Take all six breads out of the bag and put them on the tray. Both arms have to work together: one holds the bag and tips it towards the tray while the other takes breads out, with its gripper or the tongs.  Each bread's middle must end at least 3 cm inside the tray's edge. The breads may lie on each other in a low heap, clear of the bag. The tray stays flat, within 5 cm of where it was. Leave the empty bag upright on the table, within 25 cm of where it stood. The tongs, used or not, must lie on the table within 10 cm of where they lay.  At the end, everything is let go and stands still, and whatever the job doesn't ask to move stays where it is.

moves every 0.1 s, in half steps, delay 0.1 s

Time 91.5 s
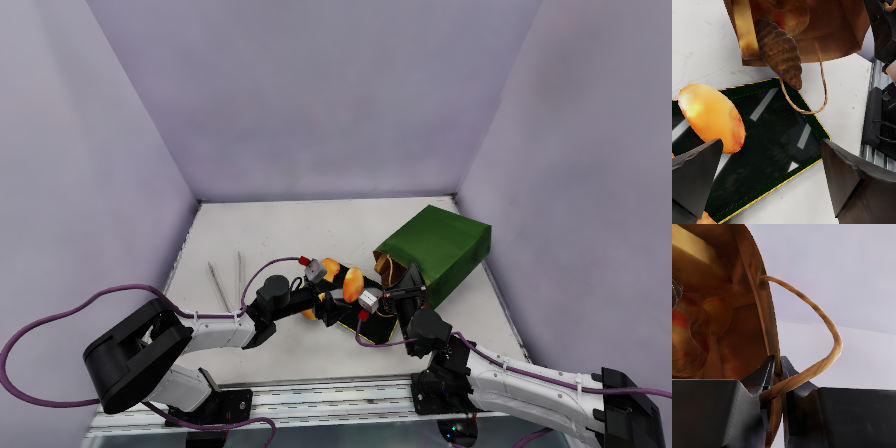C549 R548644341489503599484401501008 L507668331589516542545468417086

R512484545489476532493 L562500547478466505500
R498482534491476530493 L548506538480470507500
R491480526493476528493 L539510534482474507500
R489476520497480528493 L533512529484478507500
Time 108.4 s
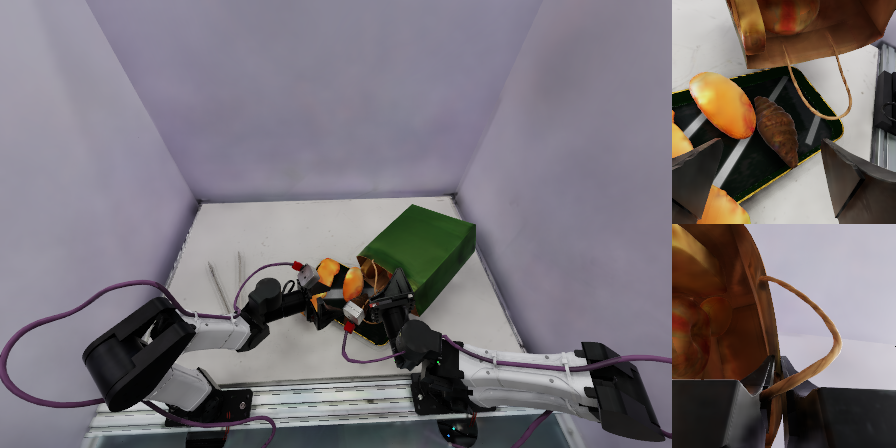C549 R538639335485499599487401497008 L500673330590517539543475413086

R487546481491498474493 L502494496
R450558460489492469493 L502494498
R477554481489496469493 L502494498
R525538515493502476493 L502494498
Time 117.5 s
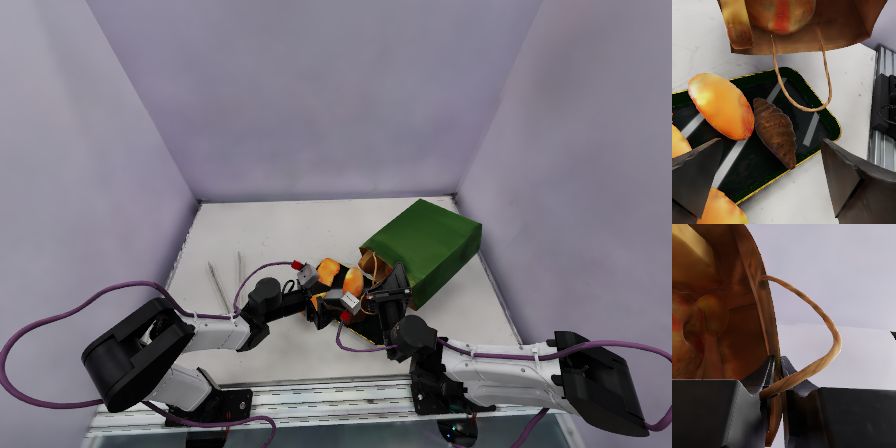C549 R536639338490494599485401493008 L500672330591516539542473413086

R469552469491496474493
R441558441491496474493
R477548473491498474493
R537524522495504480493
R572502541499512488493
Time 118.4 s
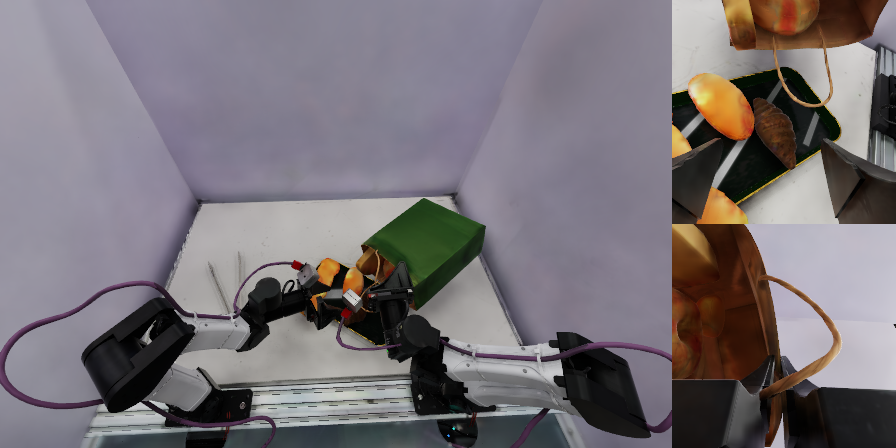C549 R537638338491493599488401492008 L500672330591516539542473413086

R494550496489494471493
R494548496491494472493
R496548494491494474493
R496548494491496474493
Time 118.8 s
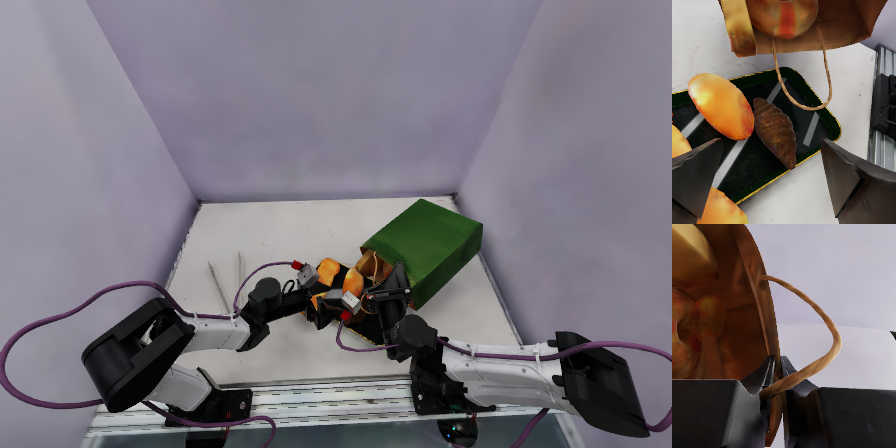C549 R536639338490494599485401493008 L500672330591516539542473413086

R498548494491496474493
R498548496491496474493
R498546496491496474493
R498546496491496474493
R469552467491496474493
R441560439491496474493
R477550471491498476493
R539524522495506480493
R574502543499512488493
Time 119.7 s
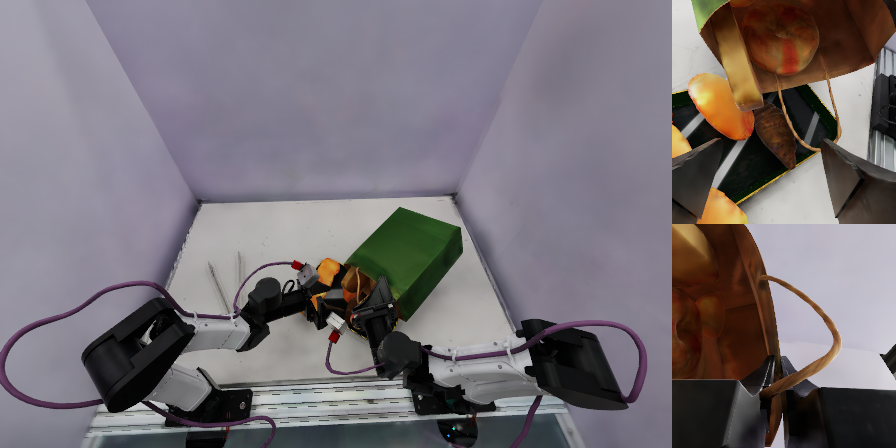C549 R527644332482498598479402494008 L500672330591516539542473413086

R555506526499506488493
R506540502493494474493
R484558497488490465493
R488558497488492465493
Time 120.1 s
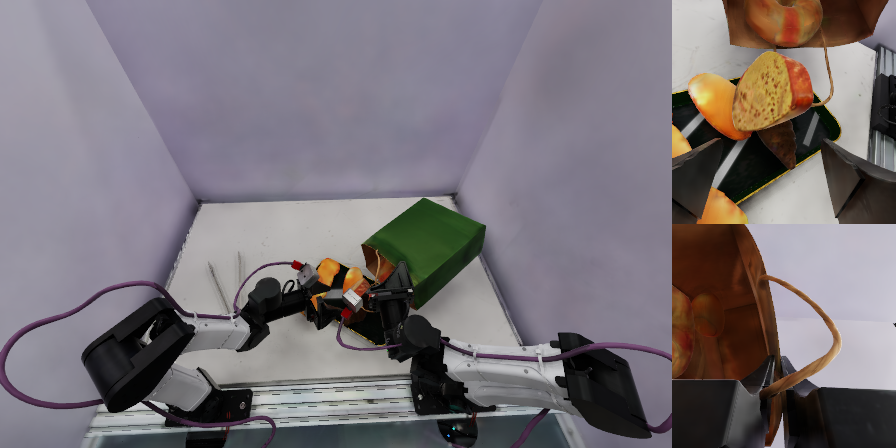C549 R537638338491493599488401492008 L500672330591516539542473413086

R496552496489494469493
R496548496491494472493
R498548494491496474493
R498548494491496474493
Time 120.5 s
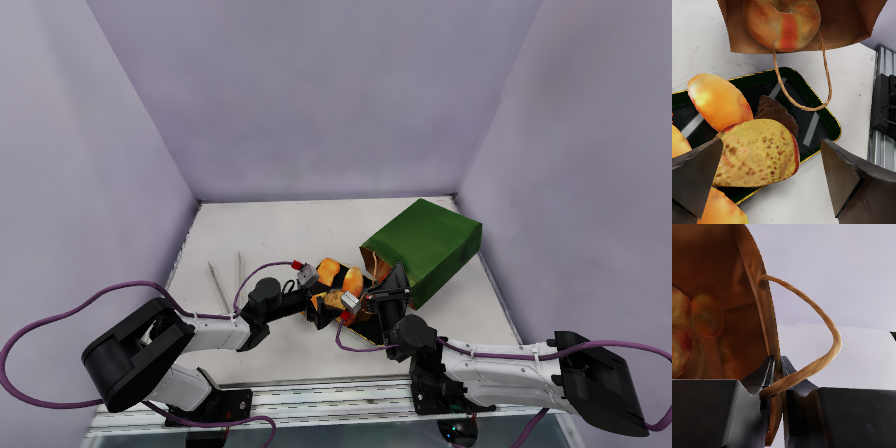C549 R536639338490494599485401493008 L500672330591516539542473413086

R500548494491496474493
R500548494491496474493
R504550492489498471493
R511550488485498467493
R515552487484500465493
R519552485482502465493
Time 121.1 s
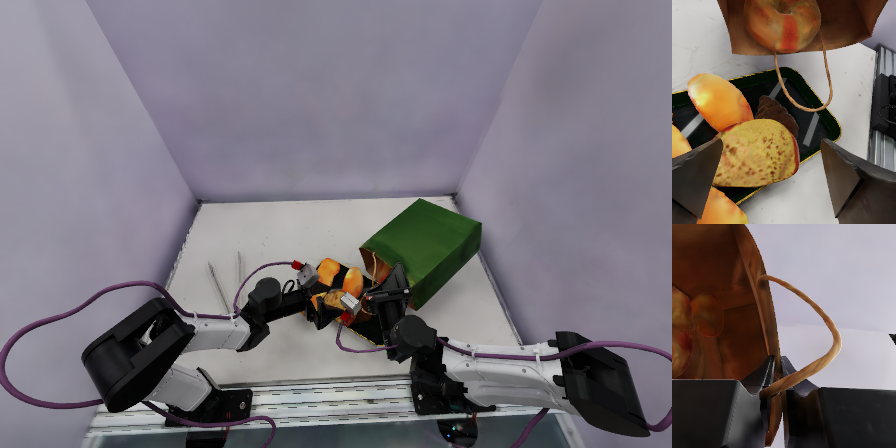C549 R536639337489495599483402493008 L500672330591516539542473413086

R515552489483502467493
R510552492485502467493
R508546494489502471493
R508542494491502476493
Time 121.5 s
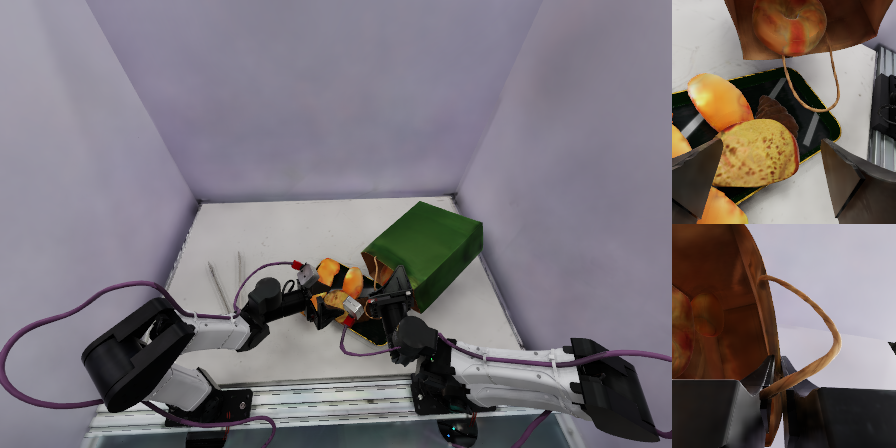C549 R537641336488499599479402497008 L500672330591516539542473413086

R479544467491504478493
R451550438491504478493
R485542471493504480493
R543522522497508484493
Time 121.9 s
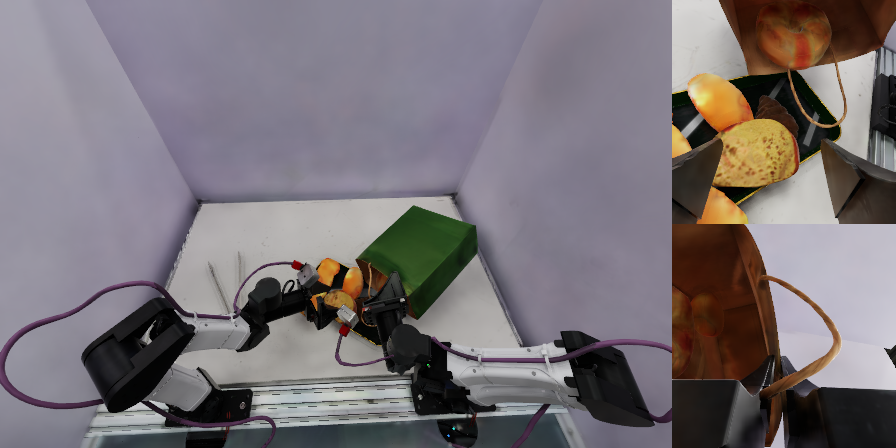C549 R530643331483502599476403497008 L500672330591516539542473413086

R580510544499516488493
R561512525499508486493
R510538500493496472493
R490554496490492463493
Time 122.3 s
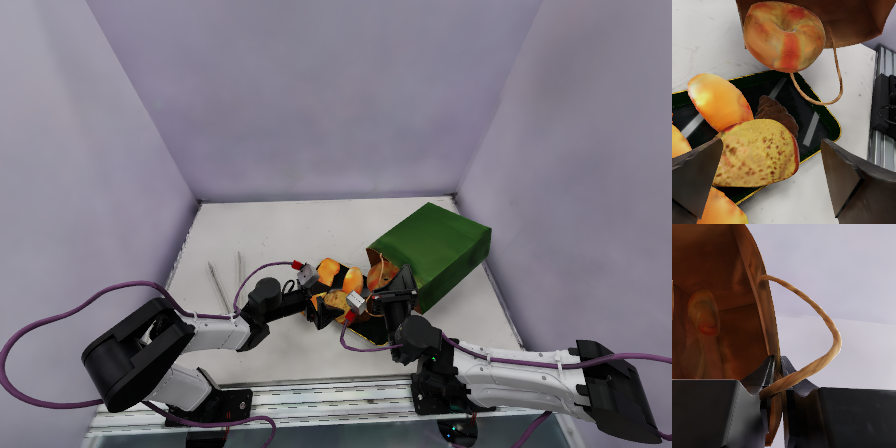C549 R540638336493497600486401496008 L500672330591516539542473413086

R492556496490494463493
R496554496490494465493
R500550494491496470493
R502550494491496470493
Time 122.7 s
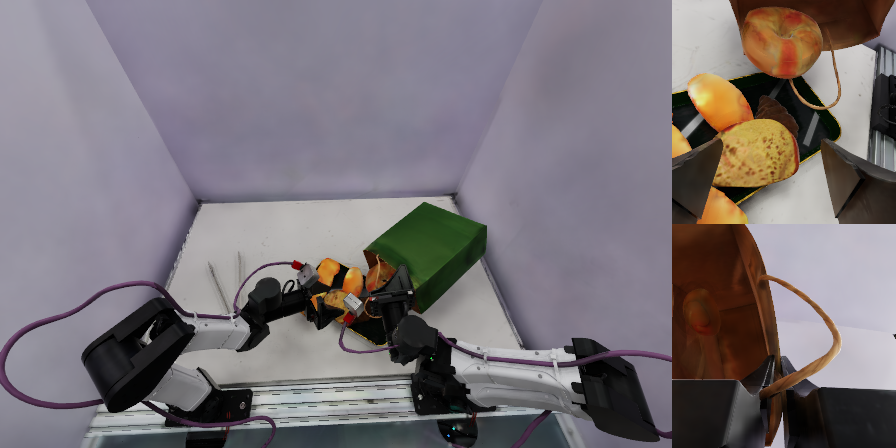C549 R538639336491499600482402497008 L500672330591516539542473413086

R502550494491498470493
R502548494491498470493
R502548494491498470493
R502548494491498470493
R510544502489496475493 L504498502492498494500
R516542509489494479493 L508496504484494489500
R527536521487492487493 L514492509473488483500
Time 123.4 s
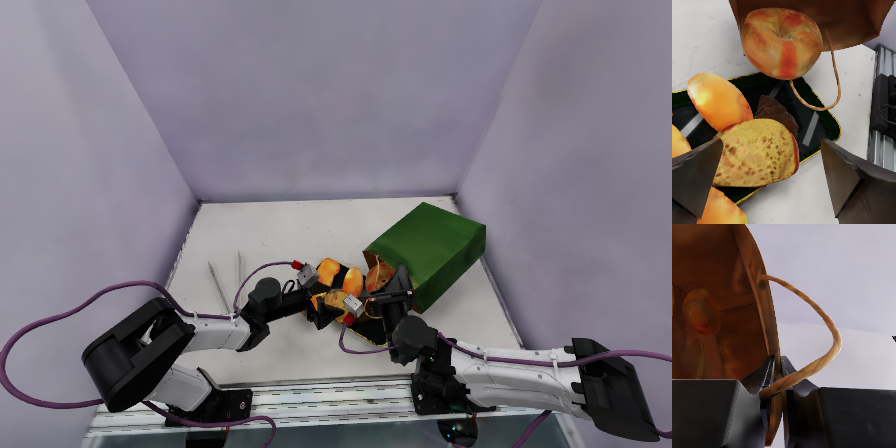C549 R538640336490499599482402497008 L501673330590517539542472414086

R537530530486492497493 L521482515465482474500
R538530538484488503493 L529472521455474466500
R534528542482484509493 L535468522448470460500
R530526545479478513493 L537468522442468455500
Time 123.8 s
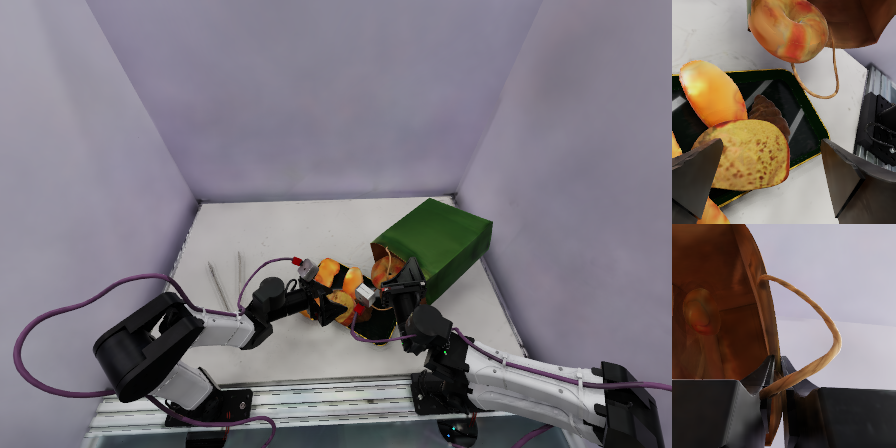C549 R546637342490498600490401497008 L503673331589517543546453425086

R524522547477476517493 L537466526440464453500
R516524545477474519493 L535466528438464453500
R508528540477472521493 L535464528438462453500
R499534532477472517493 L533466527436462451500
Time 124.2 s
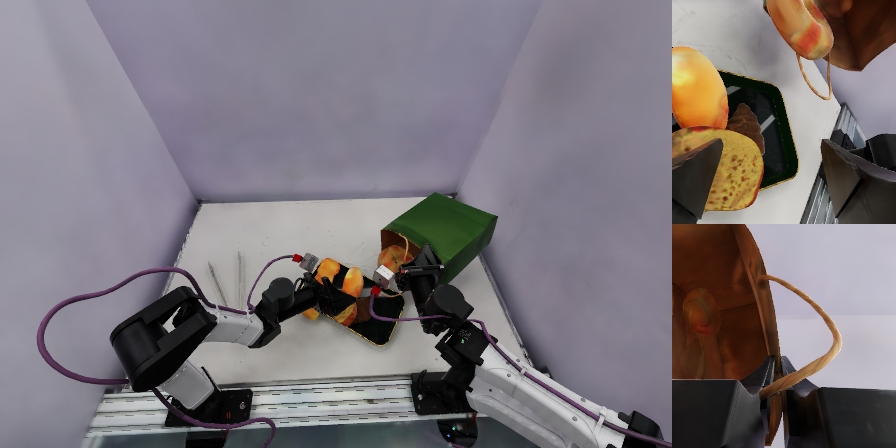C549 R555634350488499599503400499008 L508672333584516552545426450086

R495534524479476515493 L533472527436462453500
R485532511482480509493 L531482527432464455500
R482532503484484505493 L529486527432464457500
R484532499486488501493 L527490525434466461500
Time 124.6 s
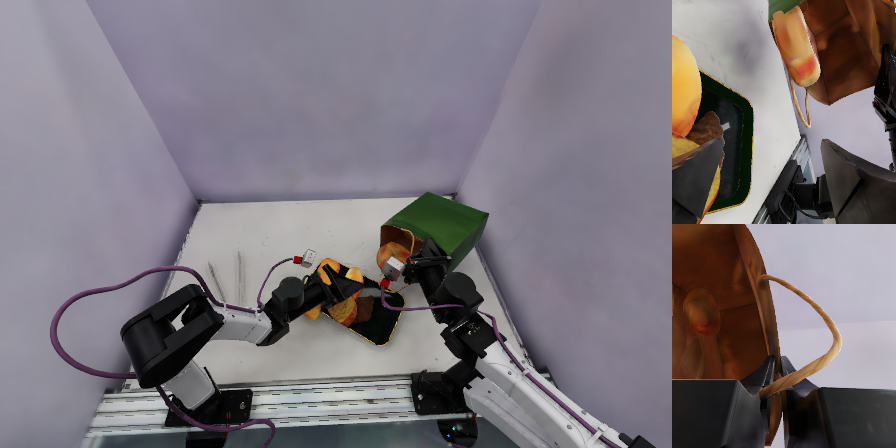C549 R556634354480502598511401504008 L514667337578516560533408481086

R490532498486494499493 L525494521437468465500
R496530498488498499493 L519498517447472472500
R500530498488500497493 L513504513457476478500
R500528498488500497493 L506508508471482487500
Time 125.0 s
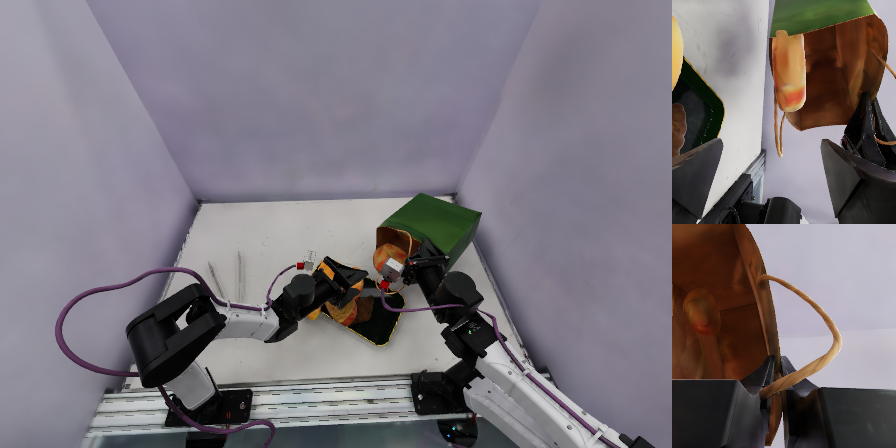C549 R555635354477503597512401505008 L518664340573520566518402511086

R500528498488500497493 L502508506482488493500
R500528498488500497493 L500508504490492498500
R500528498490500498493 L502504502496496498500
R500526498490500498493
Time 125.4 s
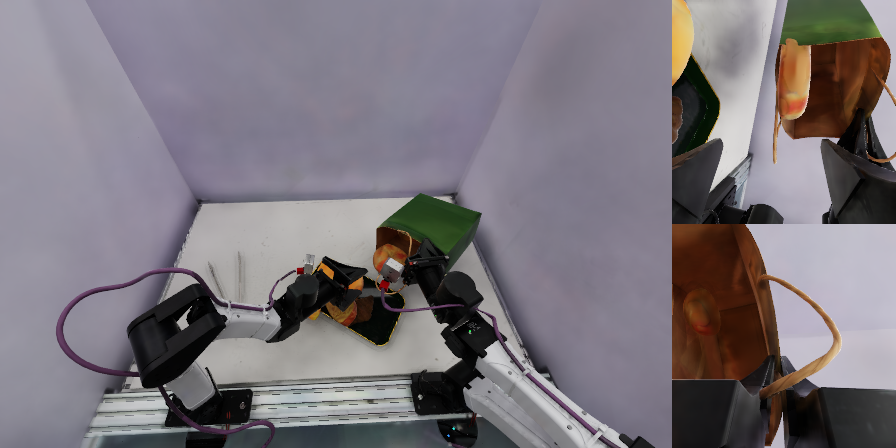C549 R555635354477503597512401506008 L518665340570524567513403521086

R500526498490500498493
R500526498490500498493 L504498500
R500526498490500498493 L504496500
R500526498490500498493 L504496500
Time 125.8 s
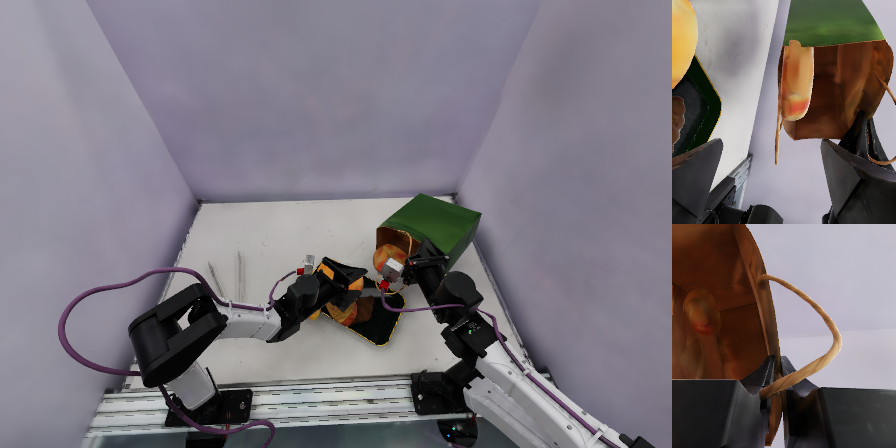C549 R555635354477503597512401506008 L518666341570524567513403522086

R500526498490500498493 L502494500
R500522498492500498493 L502494500
R500516498494500500493 L500496500
R500512498 L500496500
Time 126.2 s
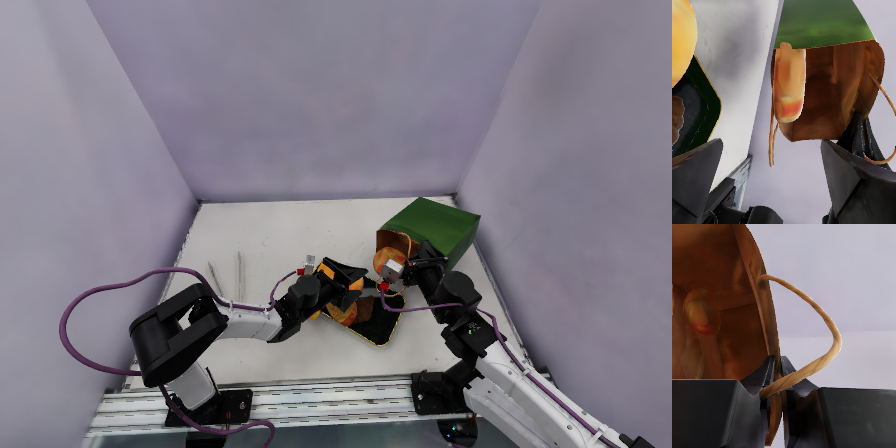C549 R555637354477506597511401509008 L518666341569524568513403522086

R500510500 L500496500
R500508500 L500496500
R500508500 L500496500
R500508500 L500496500
R500508498 L500496500
R500508498
R500508500 L502496500
R500508500 L502496500
R500508500
R500508500
R500508498
R500506498
R500506500
R500506500
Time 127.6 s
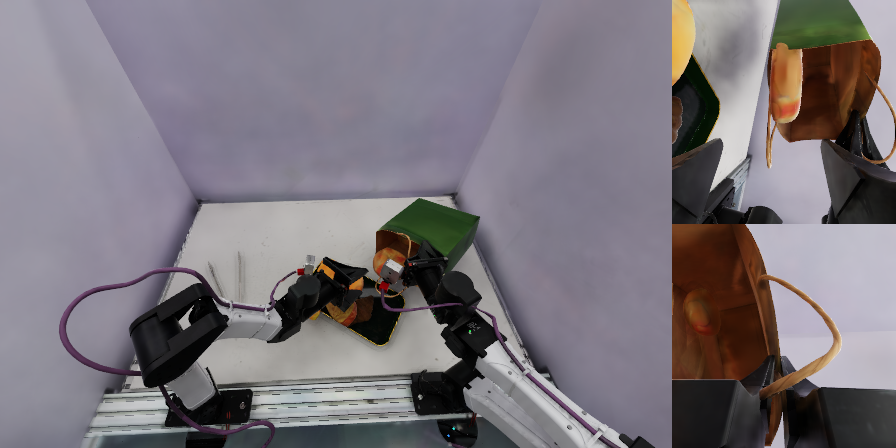C549 R555637354477507597512401510008 L518666341569524568512403521086

R500506500
R500506500
R500506500
R500506500 L506504508
R500506500 L511506517
R500506500 L523510529500502500500
R500506500 L526512535
R500506498 L530512541
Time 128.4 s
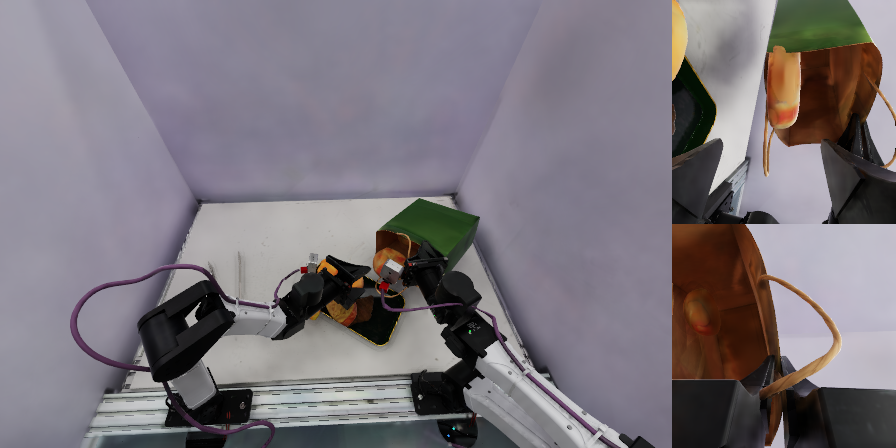C549 R555637354477507597512401510008 L521666343570523568512403521086

R500506500 L534510540500504500500
R500506500 L532508539
R500506500 L526510537
R500506498 L517512529
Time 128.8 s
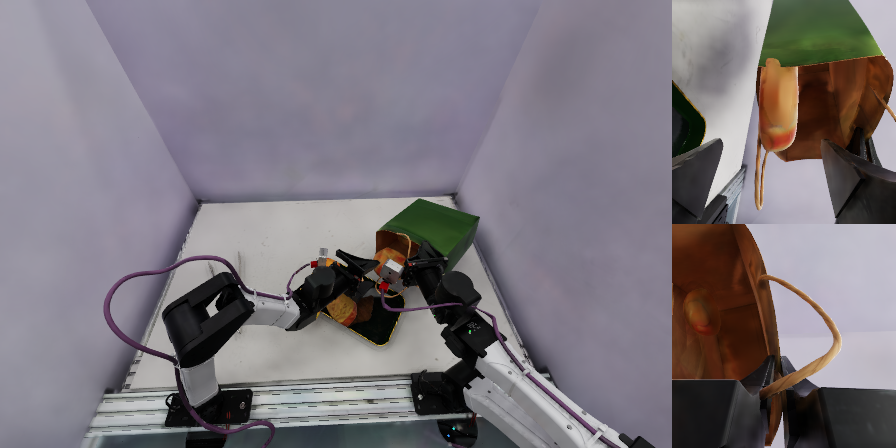C549 R555637354477507597512401510008 L528667348570522568511403520086

R500504498 L511514525
R500504498 L507518520498504506500
R500504498 L505518518496504506500
R500504498 L503522518496504506500
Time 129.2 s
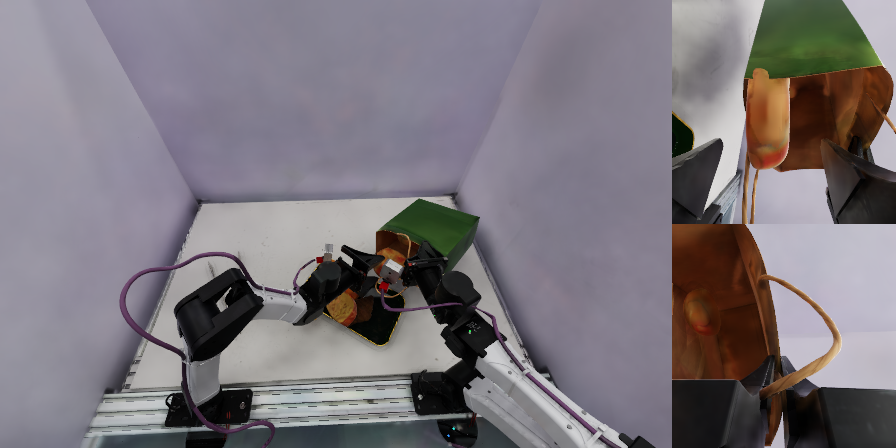C549 R555638354477507597512401510008 L532666352571520568509402519086

R502504500 L499524514496502508500
R502504500 L499524514496502508500
R502504500 L501524514496502508500
R500504498 L499522514496502508500
